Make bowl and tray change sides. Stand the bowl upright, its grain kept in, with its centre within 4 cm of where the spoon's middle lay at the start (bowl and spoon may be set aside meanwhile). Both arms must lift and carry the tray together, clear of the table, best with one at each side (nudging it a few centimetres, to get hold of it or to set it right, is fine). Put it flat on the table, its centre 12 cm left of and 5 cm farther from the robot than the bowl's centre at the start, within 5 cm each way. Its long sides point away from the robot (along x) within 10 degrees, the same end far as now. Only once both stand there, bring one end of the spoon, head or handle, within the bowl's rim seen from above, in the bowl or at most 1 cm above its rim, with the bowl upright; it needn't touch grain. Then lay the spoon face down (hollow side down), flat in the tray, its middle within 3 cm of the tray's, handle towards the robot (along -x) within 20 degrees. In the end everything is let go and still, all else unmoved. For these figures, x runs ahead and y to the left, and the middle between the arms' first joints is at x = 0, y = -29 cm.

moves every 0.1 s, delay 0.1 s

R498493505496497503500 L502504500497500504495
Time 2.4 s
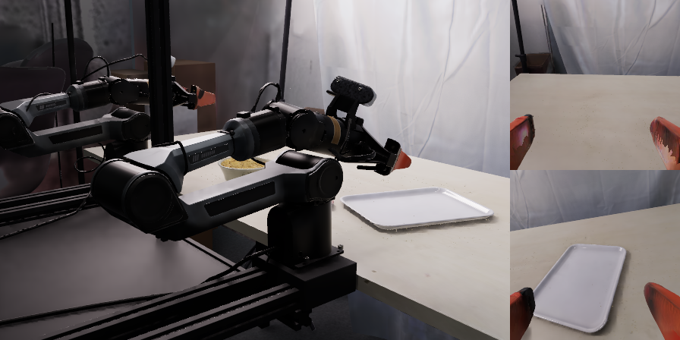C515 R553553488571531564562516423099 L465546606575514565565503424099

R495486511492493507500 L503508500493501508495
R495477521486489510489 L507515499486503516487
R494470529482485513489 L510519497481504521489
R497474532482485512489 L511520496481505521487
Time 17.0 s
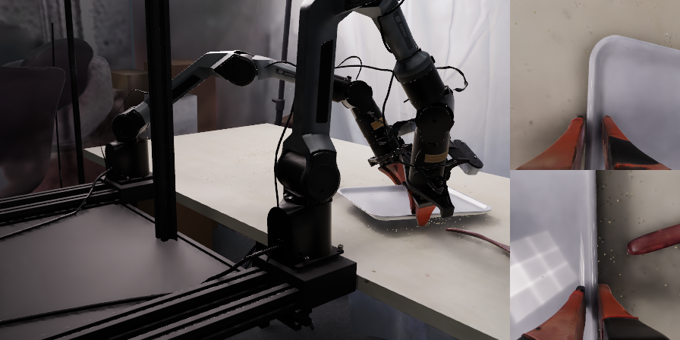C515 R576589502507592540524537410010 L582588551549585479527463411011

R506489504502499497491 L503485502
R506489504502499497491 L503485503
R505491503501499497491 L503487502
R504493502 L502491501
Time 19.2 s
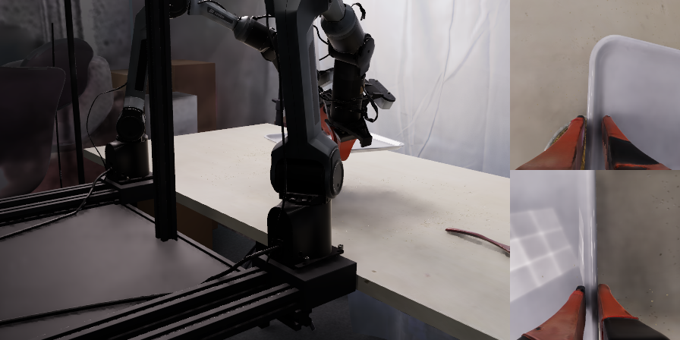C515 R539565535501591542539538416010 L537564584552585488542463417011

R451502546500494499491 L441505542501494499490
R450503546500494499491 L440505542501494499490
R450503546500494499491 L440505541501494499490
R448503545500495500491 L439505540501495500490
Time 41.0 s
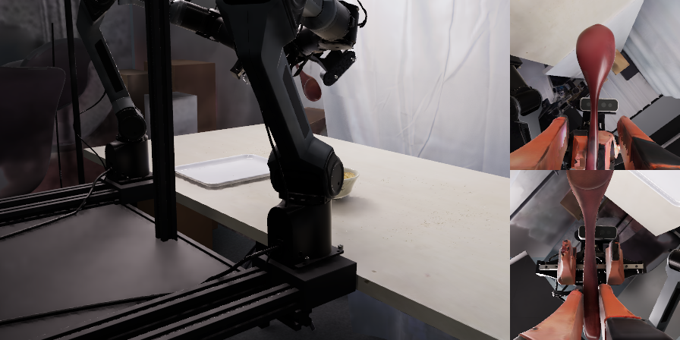C515 R514515539467518593435566464013 L516522546567530432566435538038

L519507487
L514505492
L508502497
L504501499
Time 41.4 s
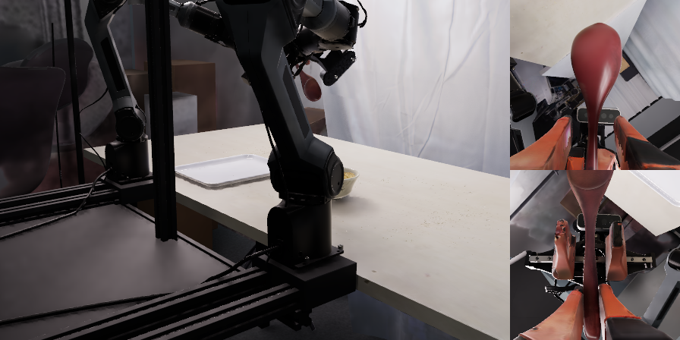C515 R514515539467518593435566464013 L522524541568530433567436539033

L502501501
L502501501
L501501501502499499467
L501500501502499499467
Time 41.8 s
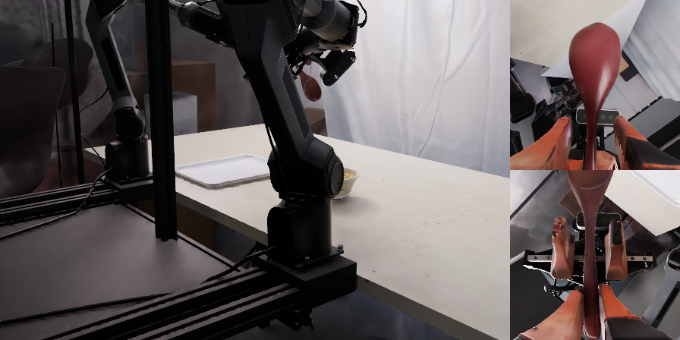C515 R514515539467518593435566464013 L522524541568530433566436539019

L501500501501500499482
L501500501501500499490
L500500501501500499490
L500500501501500499490
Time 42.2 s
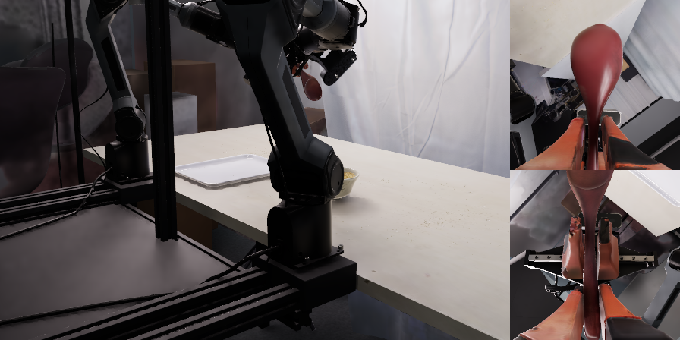C515 R514514539467518593435567464013 L522524541568530433566436539011

R500500497499500501523
R502499494499500501523
R505498486499500500518 L491499509501500501490
R507498480 L482498517501500502490
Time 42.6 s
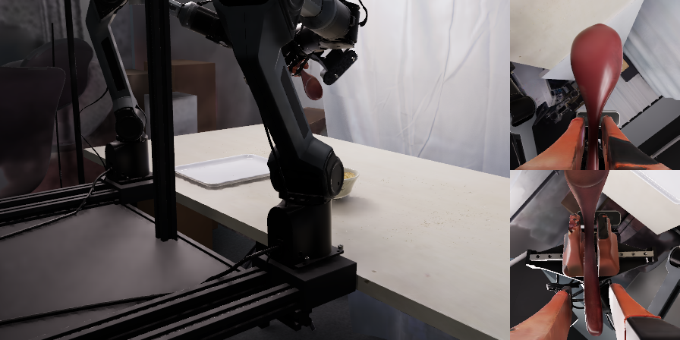C515 R515513537468518593433565464035 L523524541568530434565434537011

R505500484 L475517526510501506490
R501503491 L470538529518502509490
R500505497 L470559531526504513490
R501505499 L472569531530504514490
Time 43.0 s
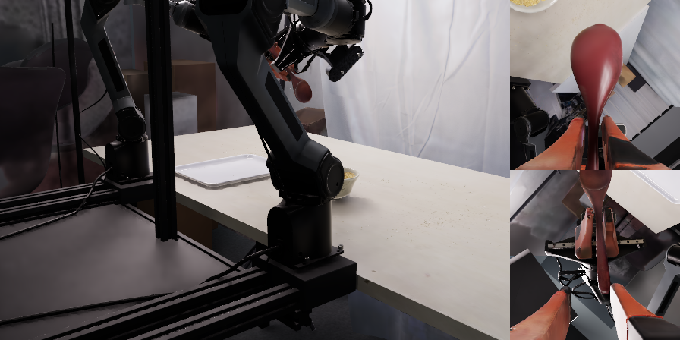C515 R516512533467518593434566464035 L517530550567541438568432528011

R501505499 L471569534533506514490
R501505500 L472568539534506513490
R501505500 L471563544534507513490
R501504500 L470560545534509513490
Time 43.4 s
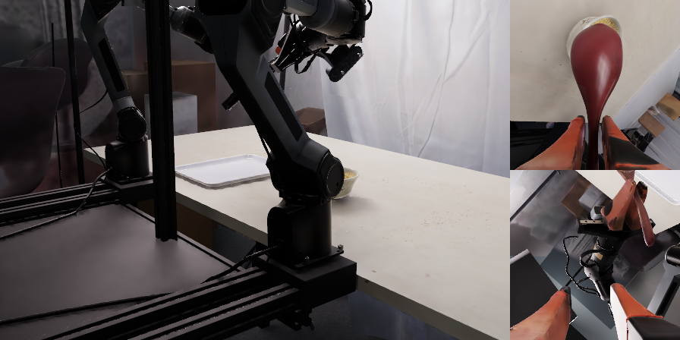C515 R516512533467518593434566464035 L508553562554572457578438495011

R501503500 L468555546533511513490
R500503500 L467551547533512512490
L467544547532514511490
L468539547531515511490
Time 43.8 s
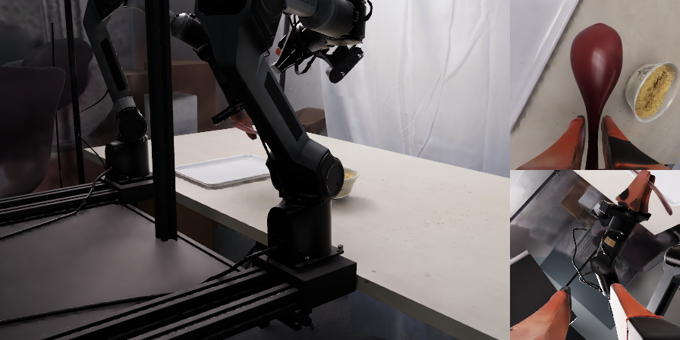C515 R516513533467519593434566464035 L500567575543587477581452467011

L470534546530517511490
L471530545530519511490
L473526542528520511490
L475524540526521510490
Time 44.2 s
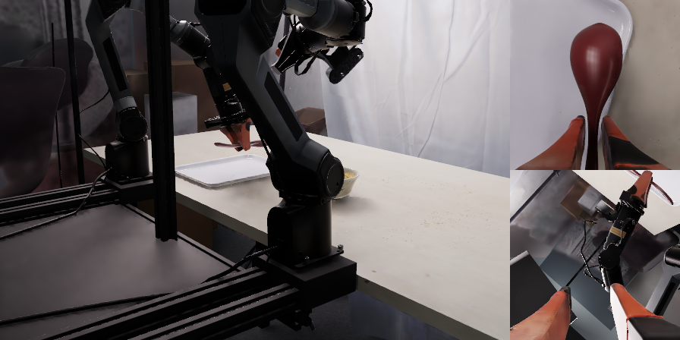C515 R516513533467519593434566464035 L491577591530595503573479435011

L480530532521517508490
L484537524516514507490
L490536514509507504490
L494531507504502502490
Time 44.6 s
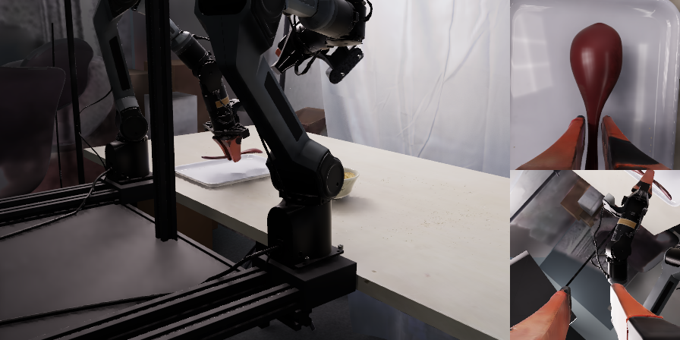C515 R516513533467519593434566464035 L486588600525595517560499420011

L496519503
L496510501
L496505500
L495504500
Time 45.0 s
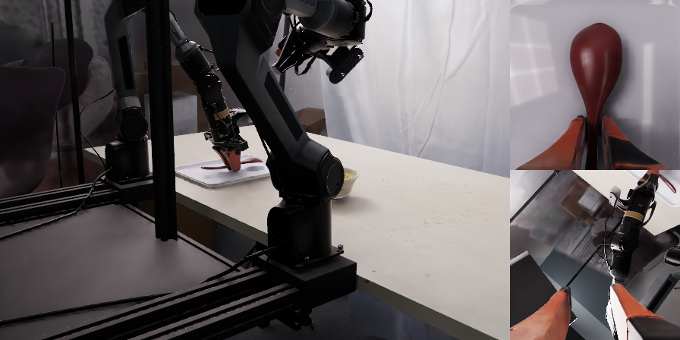C515 R516513533468519593434566464035 L486591601526595519559500419011

L495504500
L495504499
L495503500
L497502500
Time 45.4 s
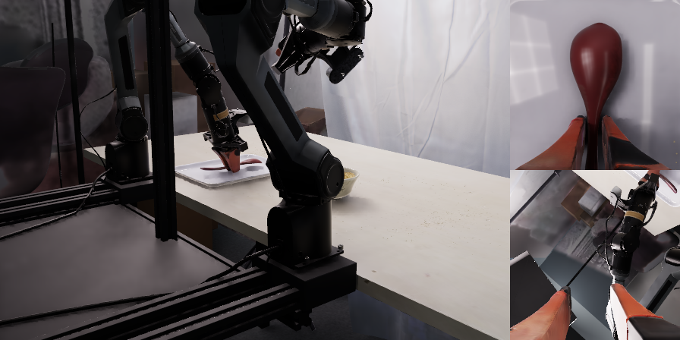C515 R516513533468519593434566464035 L485592601525595519560500420011

hold
hold
hold
L498497499500500500520
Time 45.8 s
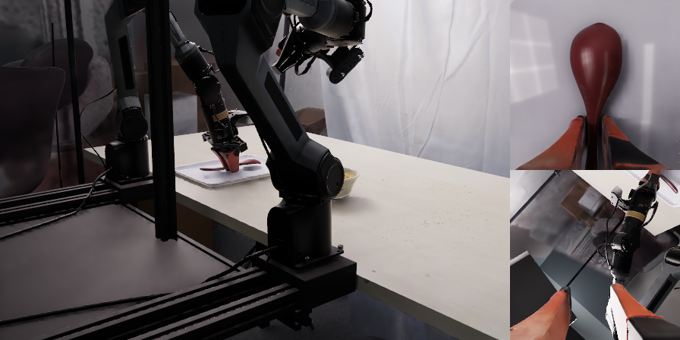C515 R516513533468519593434566464035 L485592601525595519561500421011

L497494498500500500520
L494479495500501500515
L490465492
L488455490
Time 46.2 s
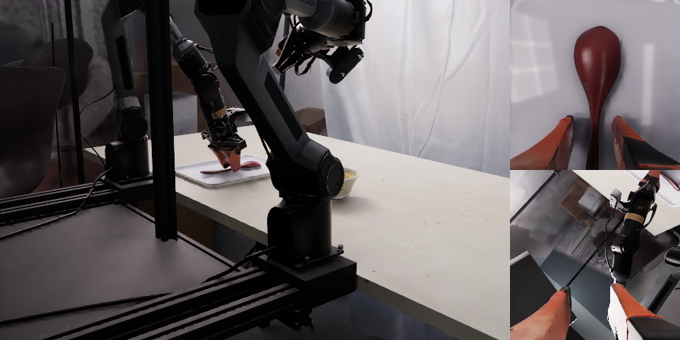C515 R516513533468519593434566464035 L483588600525595519561500421030

L489451489
L495465492
L499479494
L502490496
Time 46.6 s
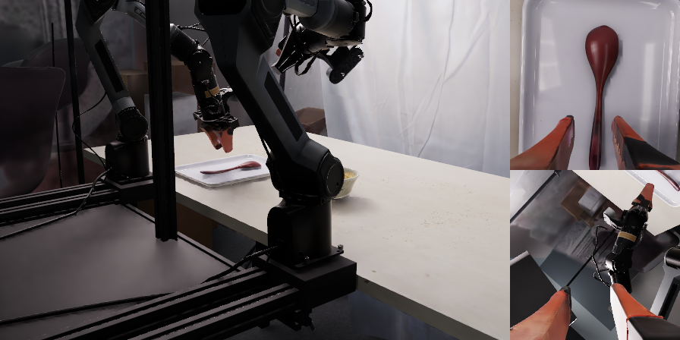C515 R516513533468519593434566464035 L480577598523595519562501421030

L504493497
L505492498
L505492498
L504494499
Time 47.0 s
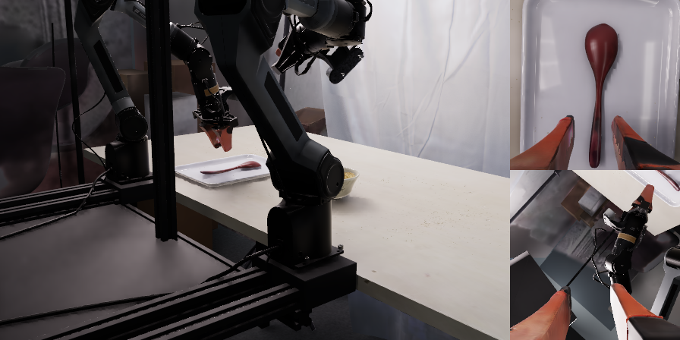C515 R516513533468519593434566464035 L480576598524595519561500421030

L502497499
hold
hold
hold
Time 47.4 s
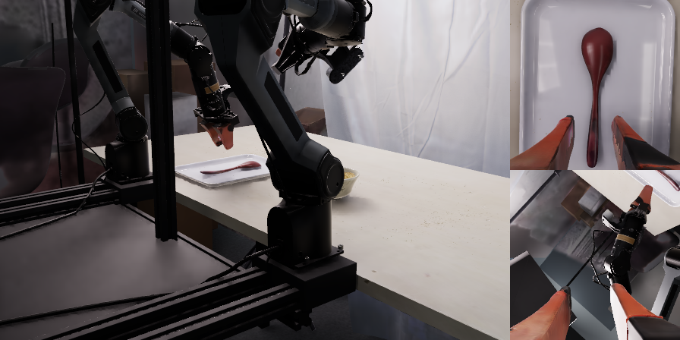C515 R516513533468519593434566464035 L480576598525595519561500421030

hold
hold
hold
hold
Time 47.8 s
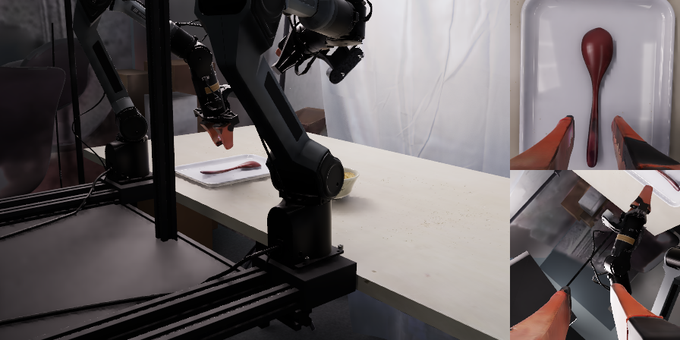C515 R516513533468519593434566464035 L480576598525595519561500421030

hold
hold
hold
hold
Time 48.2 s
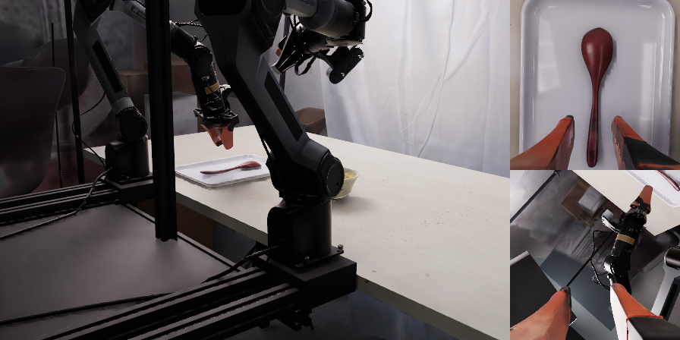C515 R516513533468519593434566464035 L480576598525595519561500421030

hold
hold
hold
hold
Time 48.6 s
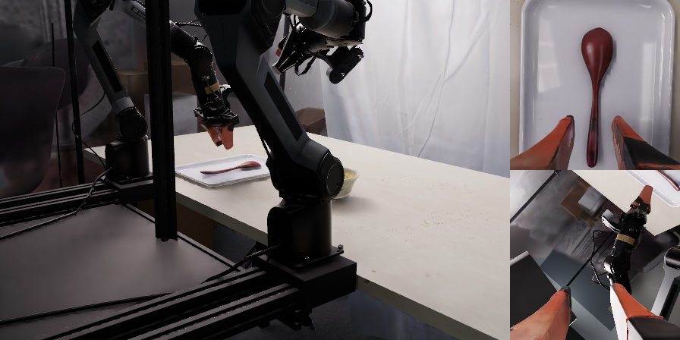C515 R516513533468519593434566464035 L480576598525595519561500421030

done
